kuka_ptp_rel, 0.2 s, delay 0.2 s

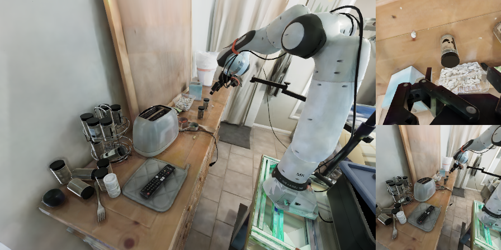R joints -17 11 -25 -117 34 144 -59, 522 -411 157, 42 -4 -91, 10 99 0, 88. Camera 208 596 551, 37 -75 -55, -87 -48 6

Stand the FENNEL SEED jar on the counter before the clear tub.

END
